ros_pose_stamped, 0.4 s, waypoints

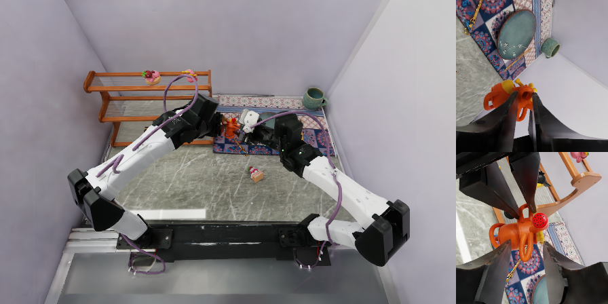R 315 -47 300, 55 82 -18, 76 -40 51, 41. L 338 12 295, 70 -25 -67, 66 -12 74, 19. Camera -122 8 859, 52 -2 -86, -2 -100 2
right_pose: {position: {x: 0.3154, y: -0.0469, z: 0.2998}, orientation: {x: -0.556, y: -0.531, z: -0.624, w: 0.137}}
right_gripper: {position: 0.0412}
left_pose: {position: {x: 0.3379, y: 0.0120, z: 0.2955}, orientation: {x: 0.716, y: 0.567, z: 0.215, w: 0.346}}
left_gripper: {position: 0.0195}

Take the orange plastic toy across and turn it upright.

right_pose: {position: {x: 0.3155, y: -0.0467, z: 0.2986}, orientation: {x: -0.558, y: -0.534, z: -0.621, w: 0.135}}
right_gripper: {position: 0.0000}
left_pose: {position: {x: 0.3382, y: 0.0122, z: 0.2957}, orientation: {x: 0.716, y: 0.566, z: 0.216, w: 0.347}}
left_gripper: {position: 0.0003}
